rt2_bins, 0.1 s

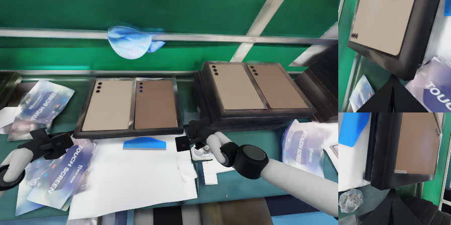R 483 -45 139, 59 43 -68, 70 15 70, 0. L 475 380 129, 68 -38 -63, -73 -29 -62, 0. Camera 291 76 624, 46 -10 -88, -6 -99 9

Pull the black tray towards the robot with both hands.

0 130 119 126 125 128 125 255 127 136 127 131 129 131 255
